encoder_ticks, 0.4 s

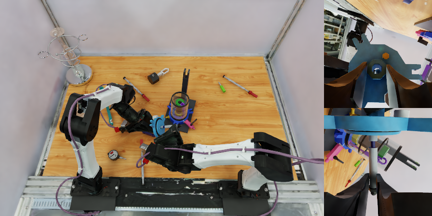R joints 80 90 53 -18 55 -58, 210 -18 156, 86 17 -49, 40 38 83, 11. L joints -18 110 69 -65 50 -93, 232 67 108, -41 -68 -60, 91 -26 -33, 26. Camera -163 7 962, 50 3 -86, 2 -100 -2
2956,3072,2650,1843,2675,1387,11,1841,3301,2833,1303,2620,995,26

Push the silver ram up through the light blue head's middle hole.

2958,3108,2670,1871,2667,1392,0,1841,3301,2832,1299,2629,997,0
